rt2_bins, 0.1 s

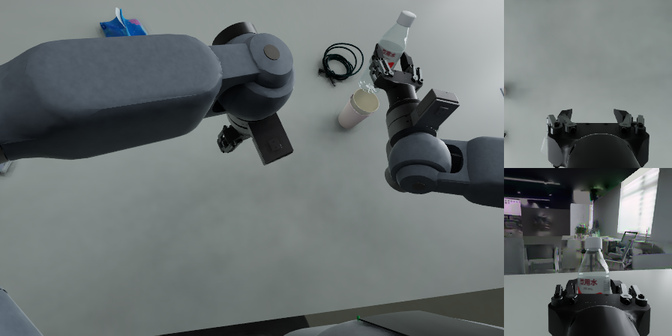R 617 -248 244, 97 -18 -13, -18 -98 2, 56. L 449 57 122, 21 -20 -96, -33 91 -26, 75. Camera 152 205 696, 37 -24 -90, -9 -97 22

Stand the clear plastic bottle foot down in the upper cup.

0 124 125 126 127 119 129 127 128 128 128 128 128 128 68
